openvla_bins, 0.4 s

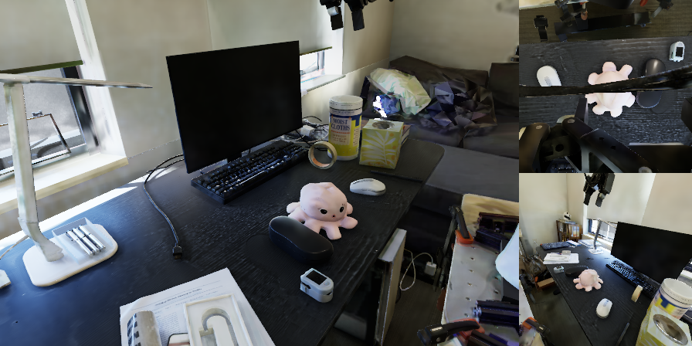R 180 -288 667, 20 96 21, -66 29 -69, 86. Camera 483, -5 -90 -43

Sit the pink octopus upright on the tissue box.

126 213 142 151 162 152 200
